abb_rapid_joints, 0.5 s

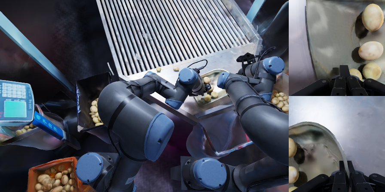R joints -104 -101 -120 -31 101 -25, 512 -462 106, 32 11 -94, 21 -98 -4, 7. L joints -123 -119 -109 -19 71 -53, 428 -299 63, 13 -48 -87, 22 -84 50, 1. Camera -17 18 1014, 40 2 -92, 4 -100 0
T_ROB_R: MoveAbsJ [-103.6,-101.3,-120.3,-31.2,100.7,-24.8], vmax, fine, tool0;
T_ROB_R: g_MoveTo 6.9;
T_ROB_L: MoveAbsJ [-123.3,-118.7,-108.9,-19.1,70.9,-53.2], vmax, fine, tool0;
T_ROB_L: g_MoveTo 0.5;

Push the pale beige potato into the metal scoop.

T_ROB_R: MoveAbsJ [-103.9,-100.8,-119.5,-32.8,101.4,-25.0], vmax, fine, tool0;
T_ROB_R: g_MoveTo 0.0;
T_ROB_L: MoveAbsJ [-121.8,-117.6,-108.4,-22.1,70.6,-50.5], vmax, fine, tool0;
T_ROB_L: g_MoveTo 0.2;
